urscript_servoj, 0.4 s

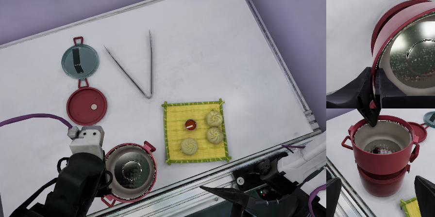R joints 121 47 30 18 72 -2, 30 -36 278, 66 75 0, 75 -66 1, 81. L joints -45 64 64 -63 -12 -23, 181 155 199, 46 -17 -87, -33 -94 1, 8. Camera 156 -4 755, 22 -8 -97, -34 -94 0
servoj([2.1051, 0.8216, 0.5217, 0.3203, 1.2551, -0.0362]) # right
rq_move(1) # right
servoj([-0.7907, 1.1084, 1.1238, -1.0971, -0.2100, -0.4033]) # left
rq_move(229) # left

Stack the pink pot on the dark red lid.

servoj([-0.7996, 1.1040, 1.0599, -1.0580, -0.2456, -0.4474]) # left
rq_move(255) # left
